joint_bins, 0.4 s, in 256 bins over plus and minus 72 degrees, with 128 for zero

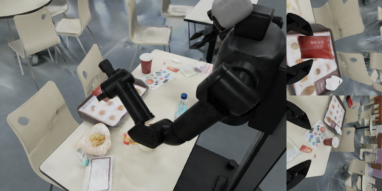R joints 4 -7 -48 -130 32 47 93, 374 -453 233, 76 29 -58, 36 -93 1, 92. L joints -35 14 -19 -93 57 74 38, 601 109 141, 63 -15 -77, -22 -98 1, 72. Camera -26 755 967, 38 -62 -69, -86 -52 0

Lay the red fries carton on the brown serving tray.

128 128 128 128 128 128 128 255 109 117 100 182 111 90 101 191
